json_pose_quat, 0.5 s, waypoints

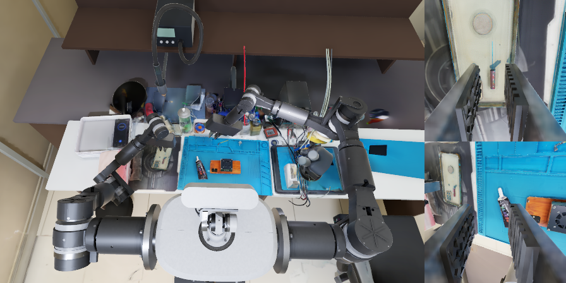R 491 10 224, 2 43 -90, 0 -90 -43, 24. L 483 265 87, 1 0 -100, -14 -99 0, 17. Camera -108 23 1270, 48 -1 -88, 2 -100 2
{"right": {"position": [0.491, 0.010, 0.224], "rotation": [0.219, -0.976, 0.002, -0.008], "gripper": 0.024}, "left": {"position": [0.483, 0.265, 0.087], "rotation": [0.001, 0.998, -0.070, 0.006], "gripper": 0.017}}

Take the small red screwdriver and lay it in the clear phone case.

{"right": {"position": [0.492, 0.010, 0.224]}, "left": {"position": [0.486, 0.261, 0.093], "rotation": [0.004, 0.997, -0.071, 0.005]}}
